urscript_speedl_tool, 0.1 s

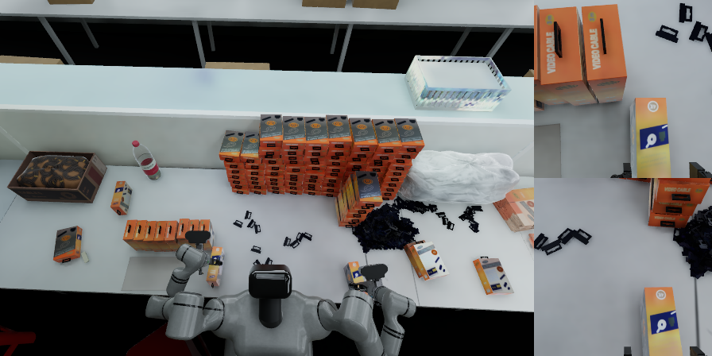R 399 1234 271, -5 91 40, 99 0 12, 66. L -243 1239 355, 3 98 20, 100 -2 -9, 66. Camera 1395, 0 84 54, 100 0 0

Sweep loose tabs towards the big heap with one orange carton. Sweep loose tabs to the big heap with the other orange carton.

speedl(in_tool([-0.001, 0.001, 0.004, 0.00, 0.00, 0.00]), a=5) # right
rq_move(0) # right
speedl(in_tool([-0.003, 0.002, 0.009, 0.00, 0.03, -0.02]), a=5) # left
rq_move(0) # left
